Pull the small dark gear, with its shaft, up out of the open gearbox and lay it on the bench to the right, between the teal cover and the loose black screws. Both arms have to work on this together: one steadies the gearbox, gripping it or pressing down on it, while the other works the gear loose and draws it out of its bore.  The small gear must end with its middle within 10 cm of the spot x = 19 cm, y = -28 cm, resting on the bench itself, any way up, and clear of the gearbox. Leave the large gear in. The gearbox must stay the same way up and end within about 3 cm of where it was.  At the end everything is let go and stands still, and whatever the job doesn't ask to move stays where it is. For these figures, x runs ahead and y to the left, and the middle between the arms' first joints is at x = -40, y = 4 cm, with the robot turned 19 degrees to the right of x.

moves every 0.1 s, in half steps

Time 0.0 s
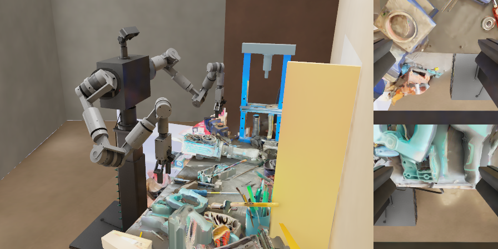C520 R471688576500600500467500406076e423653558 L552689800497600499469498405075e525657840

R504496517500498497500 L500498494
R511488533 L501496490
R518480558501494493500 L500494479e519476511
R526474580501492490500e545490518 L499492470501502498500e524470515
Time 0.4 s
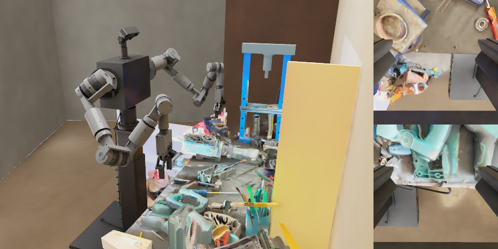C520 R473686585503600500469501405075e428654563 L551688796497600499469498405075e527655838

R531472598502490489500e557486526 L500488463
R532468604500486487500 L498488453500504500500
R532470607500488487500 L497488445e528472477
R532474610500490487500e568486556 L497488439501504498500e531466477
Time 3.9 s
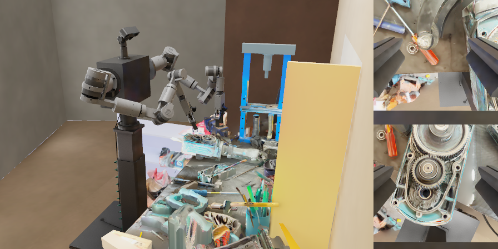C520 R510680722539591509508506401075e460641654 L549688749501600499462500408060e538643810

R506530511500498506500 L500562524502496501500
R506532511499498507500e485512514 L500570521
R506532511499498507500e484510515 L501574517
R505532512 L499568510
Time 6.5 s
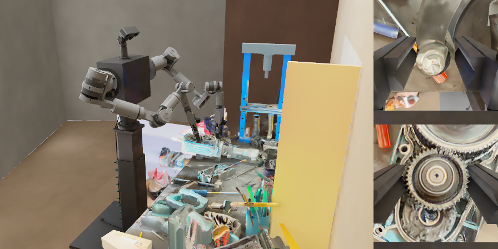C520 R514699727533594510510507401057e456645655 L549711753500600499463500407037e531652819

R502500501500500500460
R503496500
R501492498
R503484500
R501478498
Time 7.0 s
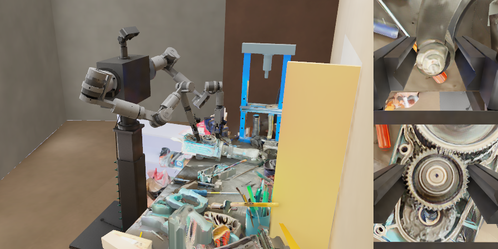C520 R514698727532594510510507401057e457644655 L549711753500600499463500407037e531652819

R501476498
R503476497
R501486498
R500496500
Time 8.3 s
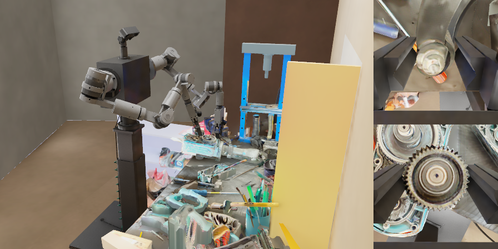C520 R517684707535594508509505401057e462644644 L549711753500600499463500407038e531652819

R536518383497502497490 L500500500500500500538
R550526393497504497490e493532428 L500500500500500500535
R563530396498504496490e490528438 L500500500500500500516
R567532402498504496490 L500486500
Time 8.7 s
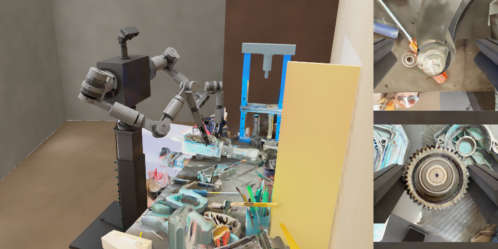C520 R528689685537593506508503400057e461649628 L549711753500600500463500407073e531652819

R568534400497506497490 L500472500
R568532403 L502450501
R568530403498504496490 L502430501
R568530403498504496490e489512461 L501424511
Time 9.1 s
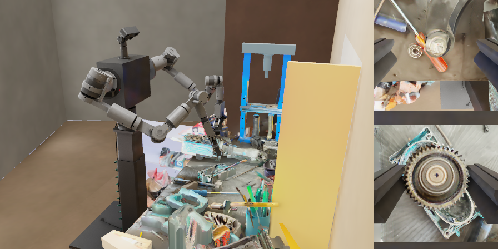C520 R543696664540592503506501400057e461651615 L549700755500600501463500407073e534649817

R568532403498502496490e489510470 L500424524
R566538406 L502440528
R564544407 L502458525
R550568430 L501480514
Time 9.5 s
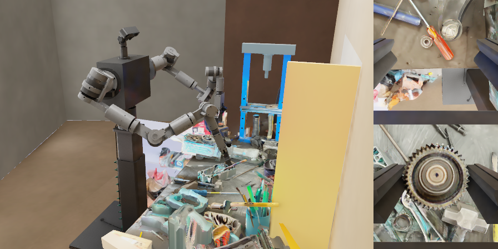C520 R557706644541591502505500400057e459652608 L549689760500600500463500407073e537645818

R535588451 L500496503
R517578478
R504566493e481522518
R501544498e486518519
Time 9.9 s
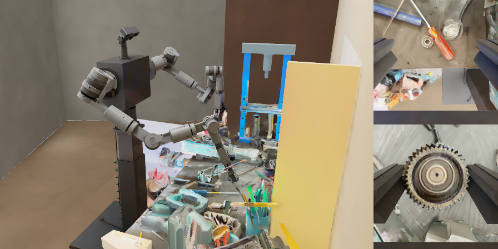C520 R560722639540591503505501400057e456655608 L549688760500600500463500407073e537644818

R499526502
R499518502
R500516500
R500510500
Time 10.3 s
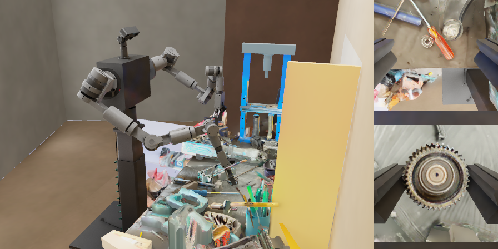C520 R560726639541591503504501400057e455657609 L549688760500600500463500407073e537644818

hold
hold
hold
R502498501500500500518
R502500501500500500518
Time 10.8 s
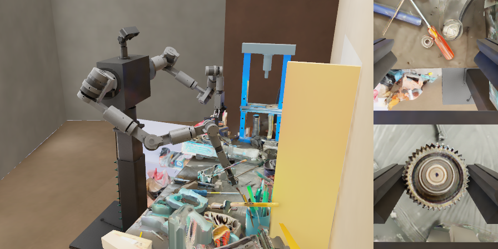C520 R560726639541591503504501400062e455657609 L549688760500600500463500407073e537644818

R500500500500500500516
R500500500500500500507
hold
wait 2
R496492499
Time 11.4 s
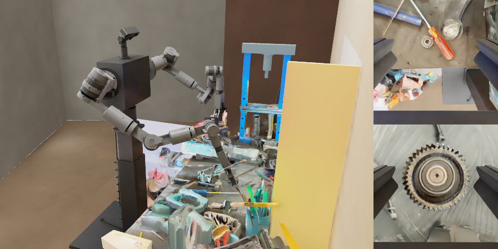C520 R560725640541591503505501400073e455657609 L549688760500600500463500407073e537644818

R493484499
R484470500
R480456499
R476446497
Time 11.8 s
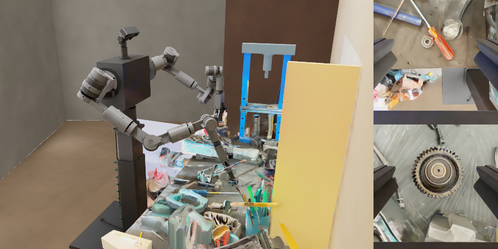C520 R557717640541591503505501400073e455657607 L549688760500600500463500407073e537644818

R471438496
R477448496
R483462496e500500506
R491480498e499502510
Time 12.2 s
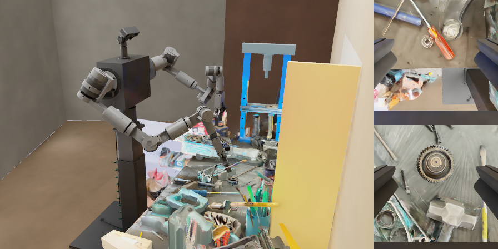C520 R553707639542591503505501400073e454657606 L549688760500600500463500407073e537644818

R497496500
hold
hold
hold
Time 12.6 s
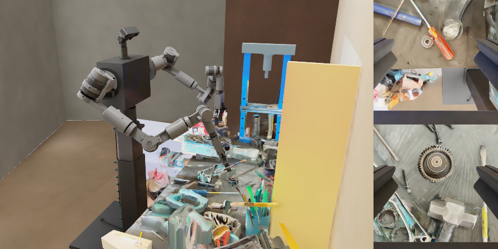C520 R552706639542591503505501400073e454657606 L549688760500600500463500407073e537644818

hold
hold
hold
hold
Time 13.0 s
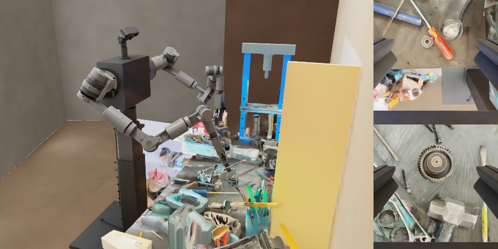C520 R552706639542591503505501400073e454657606 L549688760500600500463500407073e537644818

hold
hold
hold
hold
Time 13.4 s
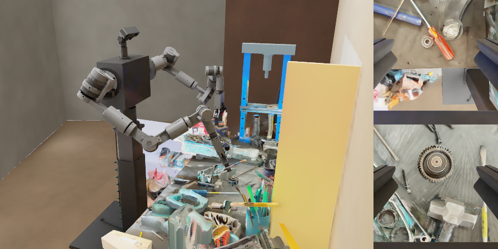C520 R552706639542591503505501400073e454657606 L549688760500600500463500407073e537644818

done
